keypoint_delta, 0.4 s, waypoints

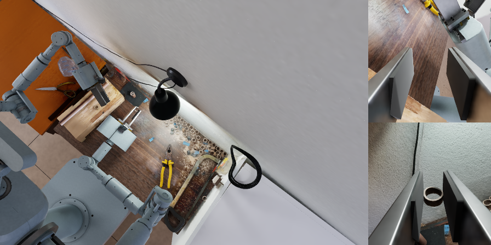R -197 1220 317, 60 5 80, 70 45 -55, 19. L -337 1204 355, 44 49 -75, -12 -80 -59, 33. Camera 1382, 2 98 21, 100 -2 0

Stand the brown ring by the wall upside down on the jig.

R476492480500478498490480511 L508510497529461503493484477
